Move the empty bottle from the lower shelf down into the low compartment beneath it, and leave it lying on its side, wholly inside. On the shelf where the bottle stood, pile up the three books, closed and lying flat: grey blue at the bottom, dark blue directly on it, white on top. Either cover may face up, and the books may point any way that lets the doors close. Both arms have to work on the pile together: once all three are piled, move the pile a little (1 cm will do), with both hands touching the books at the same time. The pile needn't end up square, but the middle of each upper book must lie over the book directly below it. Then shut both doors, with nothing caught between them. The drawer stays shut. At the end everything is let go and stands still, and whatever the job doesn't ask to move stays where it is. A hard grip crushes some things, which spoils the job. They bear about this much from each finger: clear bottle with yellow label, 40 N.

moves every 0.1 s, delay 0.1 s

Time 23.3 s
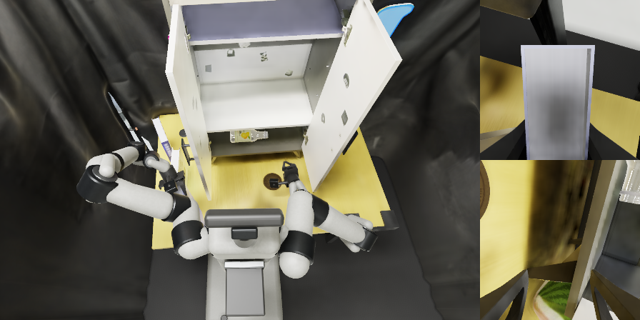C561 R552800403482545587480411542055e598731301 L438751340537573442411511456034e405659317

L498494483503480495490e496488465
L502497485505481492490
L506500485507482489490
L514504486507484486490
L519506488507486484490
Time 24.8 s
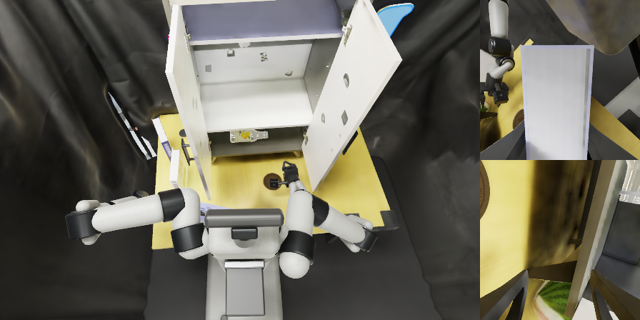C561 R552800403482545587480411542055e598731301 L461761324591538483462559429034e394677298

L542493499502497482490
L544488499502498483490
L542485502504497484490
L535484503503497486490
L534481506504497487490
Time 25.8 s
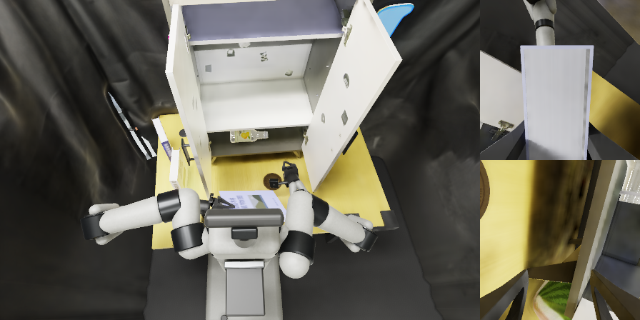C561 R552800403482545587480411542055e598731301 L490755332599513493485580441034e392696302

L536476518509493490490
L527478509506496490490
L525481512507495492490
L528484517508492493490
L532480520509491491490
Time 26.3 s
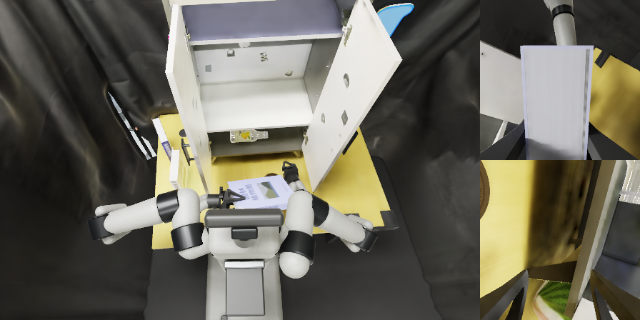C561 R552800403482545587480411542055e598731301 L502751341600508504494588452034e393704304

L532478517510492491490
L531480520511490492490e510531506
L526482516509492493490
L525480516509491492490
L524480522511488493490
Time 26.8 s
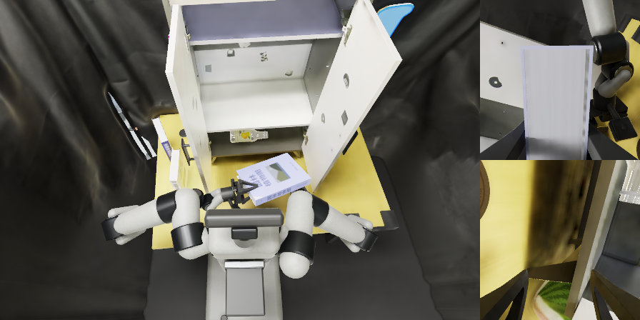C561 R552800403482545587480411542055e598731301 L514747352598501520506595468034e397717306

L520482516508491493490
L518478514508492493490
L517478523510488494490
L513480519508490494490
L511479519507490495490e515527496
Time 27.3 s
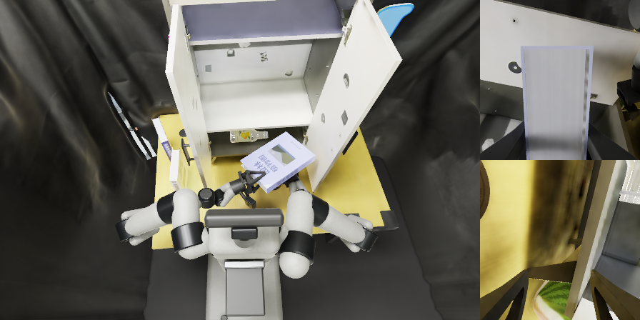C561 R552800403482545587480411542055e598731301 L522742364592493538513598485034e403729308

L508480527508486496490e518530495
L506479523507488495490
L506479520506489495490
L503485530505484497490
L501489525504487497490
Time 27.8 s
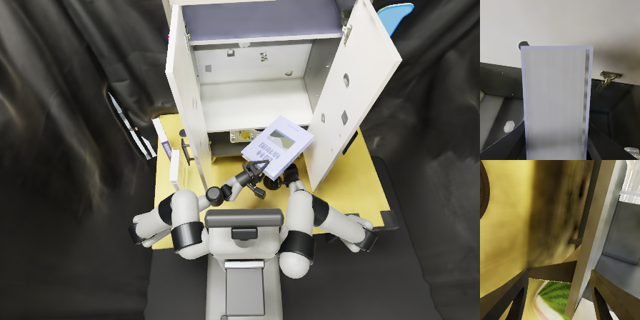C561 R552800403482545587480411542055e598731301 L524738377583489555515599497034e410739308

L502487522504488497490
L500487529505484499490
L499488524503487498490
L500487521502488498490
L498488527502485499490
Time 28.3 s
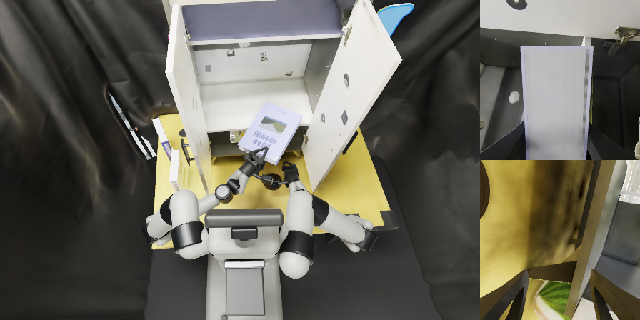C561 R552800403482545587480411542055e598731301 L524737391568490572511599503034e419747310

L497488522503487499490
L497485521503488499490
L495483527502484501490
L495485522502487500490
L495480520503488499490
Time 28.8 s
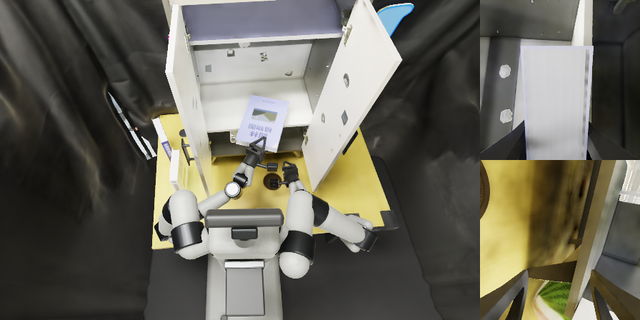C561 R552800403482545587480411542055e598731301 L521738405549496587505600502034e429752314

L493481526502485501490
L493483521502488500490
L494480516503490500490
L492481518502488501490
L492487519502489501490
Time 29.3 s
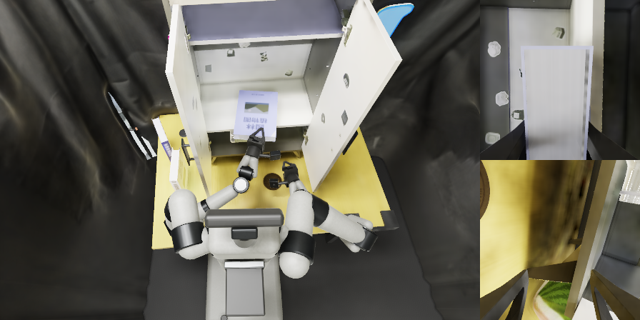C561 R552800403482545587480411542055e598731301 L518737415531502595500600498034e437753319

L498490513504493500490
L499497507505495499490e514506498
L497501505504496498490
L497501502505497498490
L499495499506498498490
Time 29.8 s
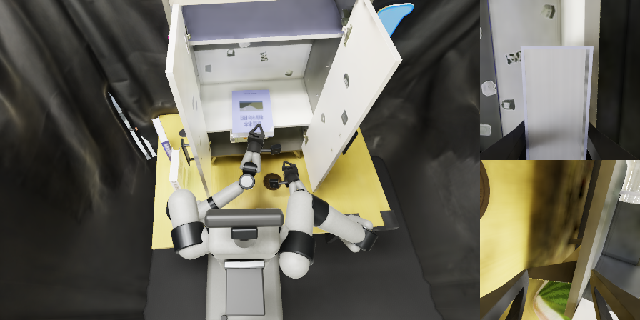C561 R552800403482545587480411542055e598731301 L516741421521505598498600496034e443755321

L499495500505498498490
L498497500505498498490
L498499500504498499490
L498500500504498499490
L498502500503498499490
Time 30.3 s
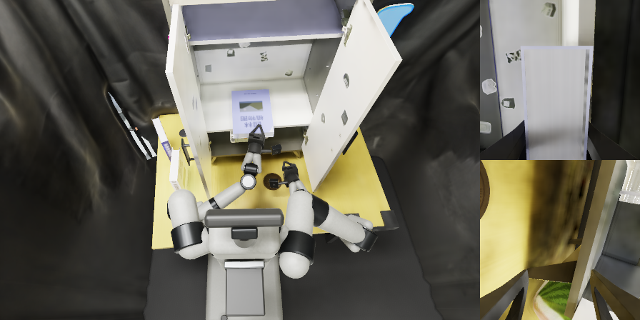C561 R552800403482545587480411542055e598731301 L517743422519502598499600498034e445755320

L497502500503498499490
L497502500
L497499499
L497499498
L497499498
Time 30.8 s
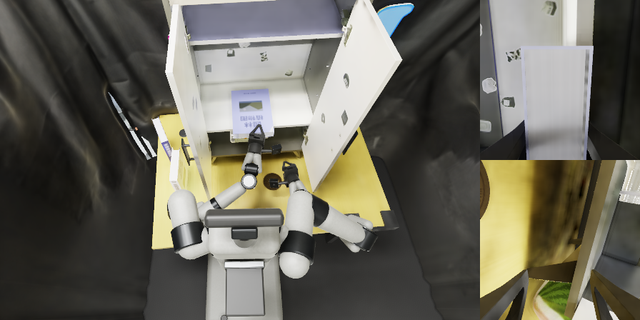C561 R552800403482545587480411542055e598731301 L517743423519501598500600499034e446756320

L498499498
L498500498
L498499498
L499498499
L499498499
hold
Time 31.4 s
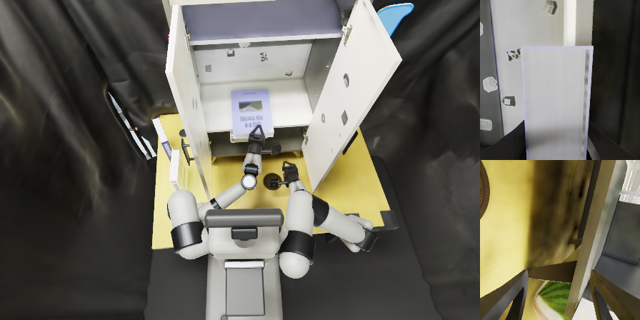C561 R552800403482545587480411542055e598731301 L516744423518500598500600500034e446756320

hold
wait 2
L500500500500500500529
L500500500500500500529
L500500500500500500527
L501503500499501500507
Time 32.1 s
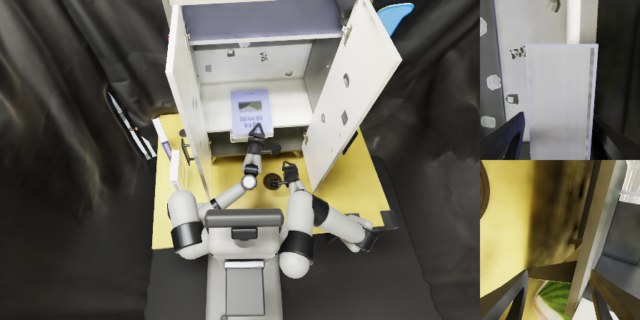C561 R552800403482545587480411542055e598731301 L516743422517498598500600502058e446756319

L501503500
L500502500
hold
L502502488
L503502476498500500500
L503504465
L502509462496500500500
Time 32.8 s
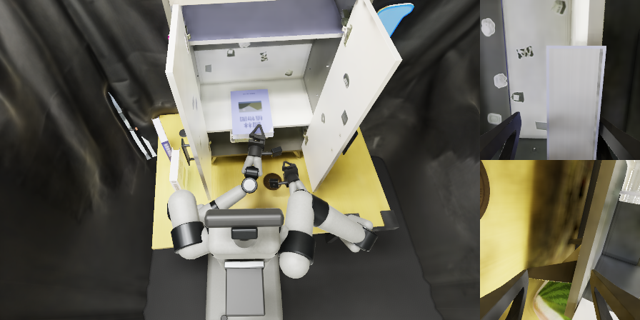C561 R552800403482545587480411542055e598731301 L516741417517497598501600503062e444756318

L500509474
L502510478497502502500
L501509476498504504500
L500517468497508507500
L496525467496509510500e469494480
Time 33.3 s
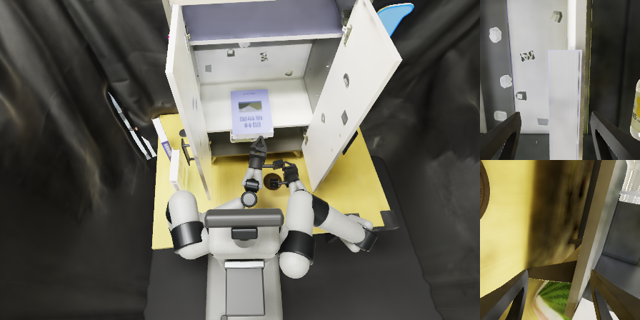C561 R552800403482545587480411542055e598731301 L517742403521498598498600503062e439757312

L495525472496508510500e472493482
L495525471495509509500
L495525469495511510500
L494522473496510510500
L492523474496510510500
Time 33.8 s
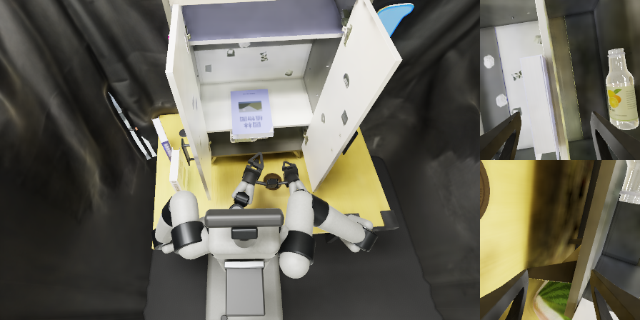C561 R552800403482545587480411542055e598731301 L515753389536508593483598499062e424751305

L490521473497511510500
L491519476498510509500
L489522477497510509500
L488522475497511509500
L487521477497510509500e477469504
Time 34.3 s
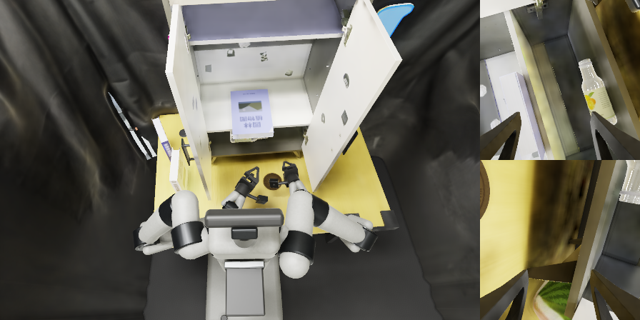C561 R552800403482545587480411542055e598731301 L511763377550519585468595498062e411741302

L484522478496510508500e478466506
L481520480496511509500
L479522480496510509500
L478519478495510508500
L476517478495510507500
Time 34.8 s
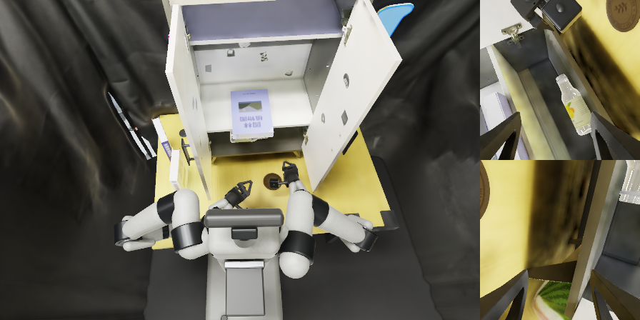C561 R552800403482545587480411542055e598731301 L503774366560533573454589498062e401725303

L472517479494510508500
L470515479493509508500
L469511480493508507500
L468510480494508507500e493459500
L477507486496505505500e497471502
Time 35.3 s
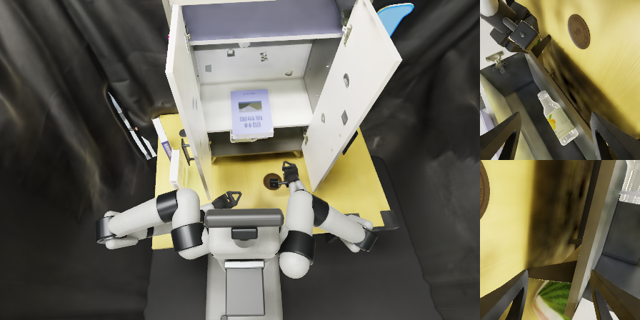C561 R552800403482545587480411542055e598731301 L491780356567547558444583497062e395708301

L473506491496504506500
L468504490494505507500
L463505488493505507500
L462501491494504507500
L462499492494504507500
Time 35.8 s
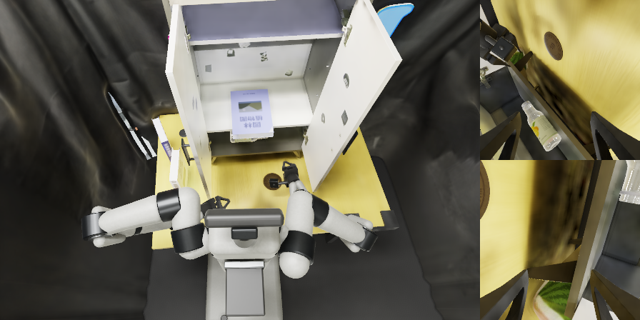C561 R552800403482545587480411542055e598731301 L476783348567560544436577493062e394690299

L459498494494504508500
L459495498494503508500
L458493500494502508500
L457492502495501509500
L471495501497500506500
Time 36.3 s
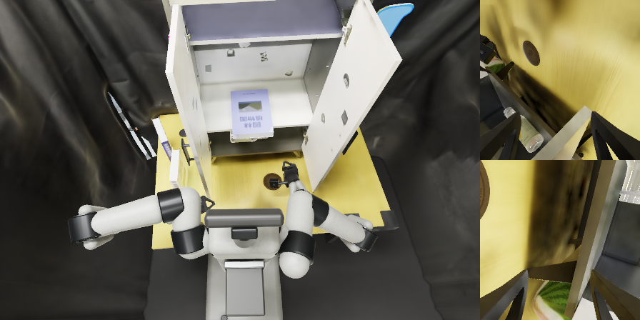C561 R552800403482545587480411542055e598731301 L460781346562571534428568490062e395677295

L473493504497500506500
L470491505495501506500
L468485516496500508500
L473484521497499508500
L482482527497500509500
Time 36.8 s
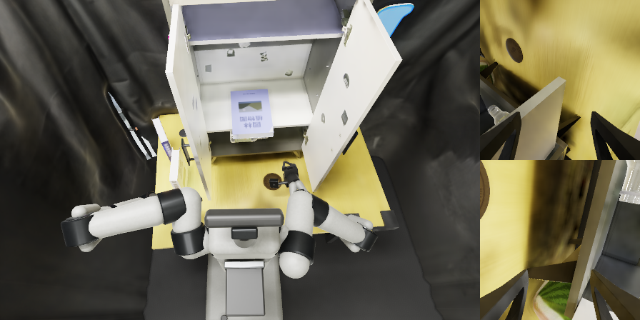C561 R552800403482545587480411542055e598731301 L448775349556578528422561486062e397669293

L485482530498500509500
L489477540499499509500
L491474546498499510500
L489478545500499510500
L488485538500499508500
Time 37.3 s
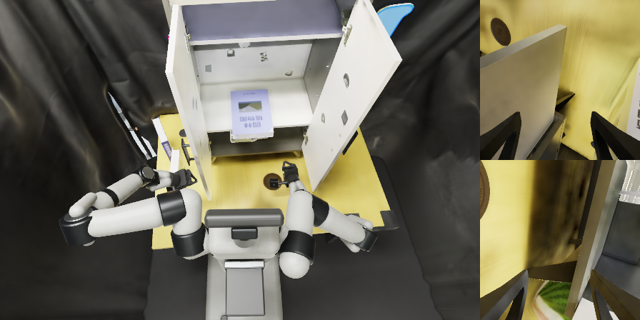C561 R552800403482545587480411542055e598731301 L442763367545586525414549485062e396669295

L487491532498498508500
L490495523499499506500
L488496523500498506500
L482498527499497508500
L477497535499496509500
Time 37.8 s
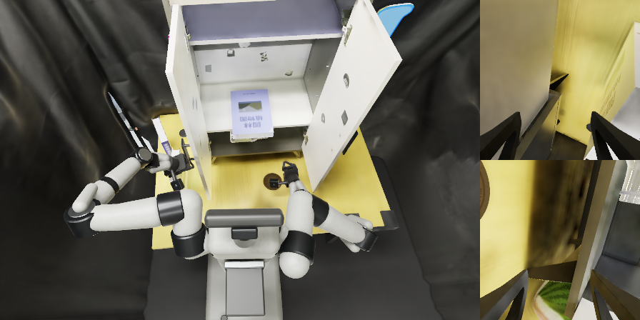C561 R552800403482545587480411542055e598731301 L437759381535590524410540482062e395673301

L486497524500498506500
L484500521499497506500
L479500525498496508500
L474498533499495510500
L484498522499498506500
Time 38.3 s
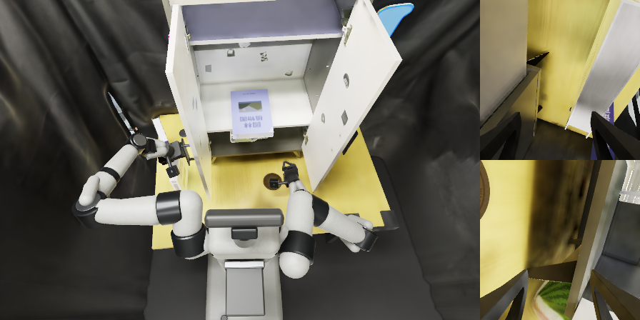C561 R552800403482545587480411542055e598731301 L428758394523594525407529476062e395679309

L484499520499497506500
L477499524498495509500
L473497530499494510500
L484497522499496507500
L485498519499496507500
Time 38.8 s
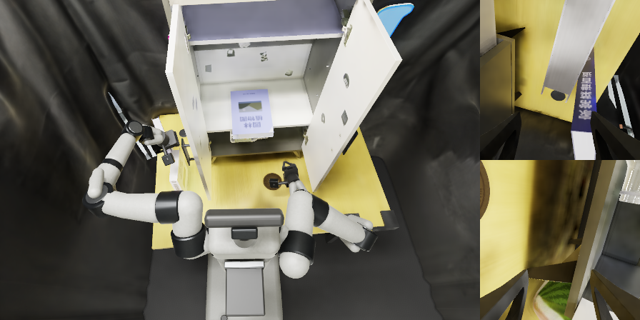C561 R552800403482545587480411542056e598731301 L418757406511596524406518470062e397684317

L481498519498495508500
L479496520499495508500e506512516
L484497517499496507500e505511514
L488501512499497506500
L491508502497498504500
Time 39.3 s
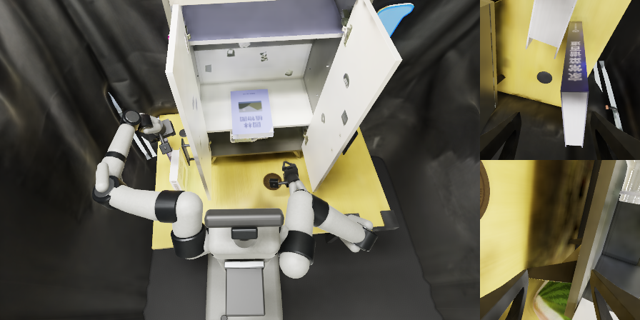C561 R552800403482545587480411542056e598731301 L411754416500597525407509464062e400688324

L492503503498498503500
L489501504498497504500
L489500505499497505500
L491497506499498504500
L490497506499498504500
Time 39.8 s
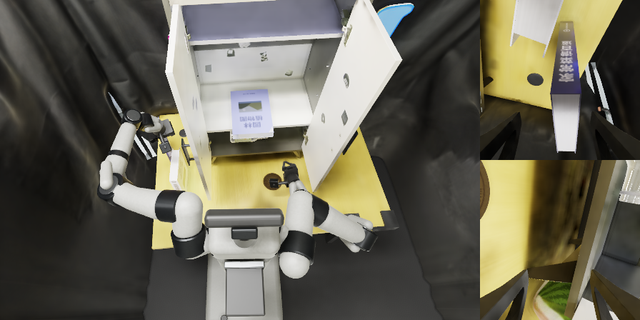C561 R552800403482545587480411542056e598731301 L409756418495597522408504461062e402690328

L489498505499497504500
L492499504499498504500
L493499502499498503500
L494499501
L495499499
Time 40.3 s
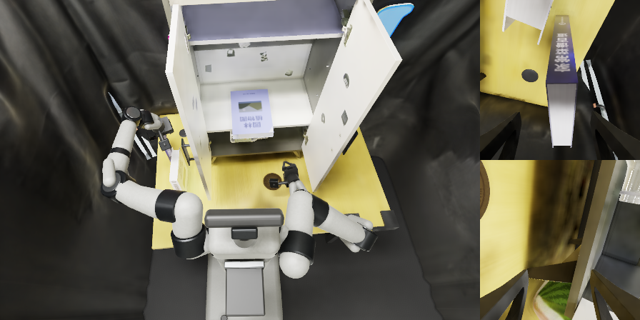C561 R552800403482545587480411542056e598731301 L407756420492597521409502459062e403690330

L495499499
L495500499
L495500499
L496500499
L497500499
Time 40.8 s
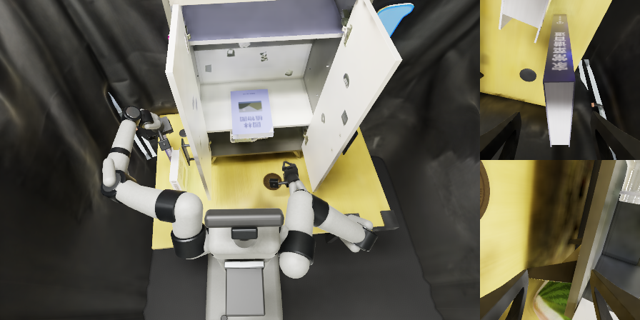C561 R552800403482545587480411542056e598731301 L406755420491597521409501458062e403690330

hold
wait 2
L499509503
L498517505
L500526508
L504533507500501497500
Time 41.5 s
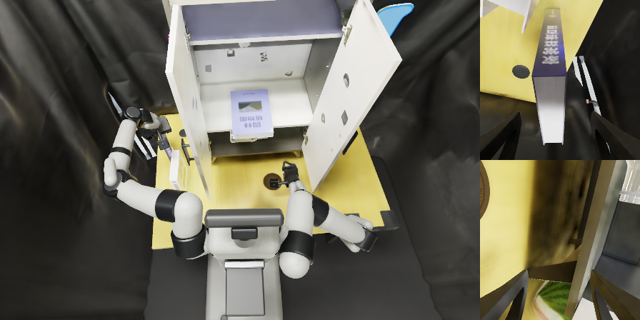C561 R552800403482545587480411542056e598731301 L403757422487597521410498457062e404692331

L504536507500501497500
L504534507500501497500
L504530507
L505528506500501497500e510523509
L506517503500501497460e506517504
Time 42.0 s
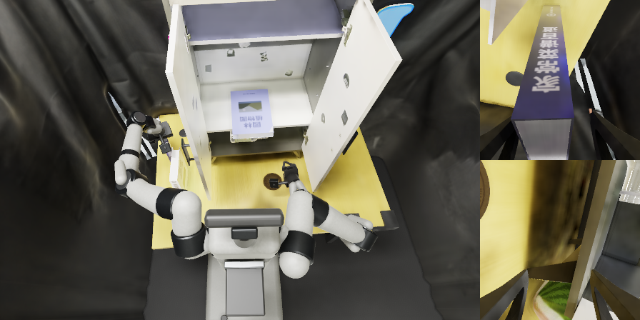C561 R552800403482545587480411542056e598731301 L401771426487597521410497457062e408701336

L508510500500501497460
L506505499500501498460
L504503500500501498468
L504504499500501498468
L505503500500501498468
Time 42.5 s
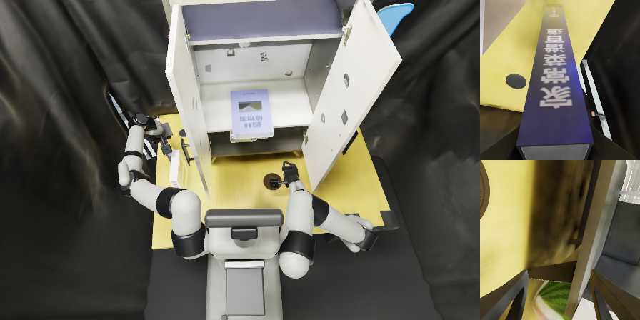C561 R552800403482545587480411542056e598731301 L402774426488597521410498457034e409704337

L505491500
L504480499
L501472500
L498466503
L496470507503500502490
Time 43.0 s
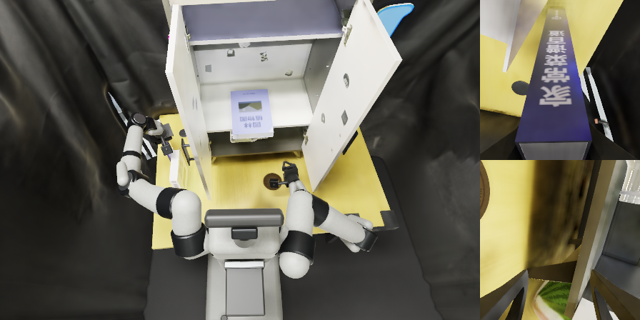C561 R552800403482545587480411542056e598731301 L404772423492598518409501458034e409703337

L495476508504500503490
L496484506503500502490
L498488506
L498489506
L498489505
